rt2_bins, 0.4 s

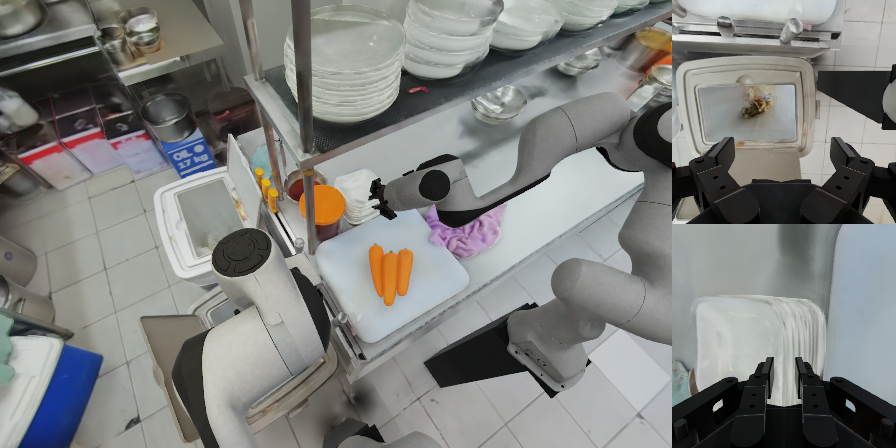R 562 -113 134, 53 -1 -85, -85 1 -53, 20. L 332 309 296, -1 0 -100, -100 -2 1, 85. Camera 149 305 946, 43 -28 -86, -52 -85 2

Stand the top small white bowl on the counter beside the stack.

0 128 128 128 128 128 128 254 128 128 128 128 128 128 0
